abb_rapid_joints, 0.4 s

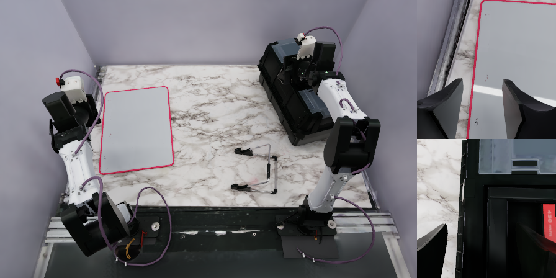R joints -3 104 88 -15 -19 -8, 520 -284 210, 82 28 -50, 29 -95 -5, 68. L joints 27 64 54 -15 15 7, 332 431 232, 89 17 -43, 18 -98 -1, 42. Camera -202 35 946, 51 -1 -86, -1 -100 0
T_ROB_R: MoveAbsJ [-3.2,103.6,87.9,-15.4,-18.9,-8.4], vmax, fine, tool0;
T_ROB_R: g_MoveTo 67.7;
T_ROB_L: MoveAbsJ [27.0,63.8,53.5,-15.2,15.4,6.8], vmax, fine, tool0;
T_ROB_L: g_MoveTo 41.8;

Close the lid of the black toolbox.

T_ROB_R: MoveAbsJ [-2.4,102.0,94.9,-23.0,-14.7,-8.9], vmax, fine, tool0;
T_ROB_R: g_MoveTo 67.3;
T_ROB_L: g_MoveTo 42.3;
